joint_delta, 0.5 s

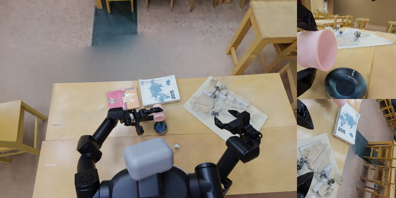R joints 3 -9 -47 -129 32 48 92, 381 -455 243, 76 29 -59, 36 -93 1, 92. L joints -42 19 -57 -54 -57 -46 -2, 464 -109 84, 16 -91 -39, -20 36 -91, 75. Camera 27 -9 1383, 39 -2 -92, -8 -100 -1

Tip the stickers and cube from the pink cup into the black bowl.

L501504466466385544588488
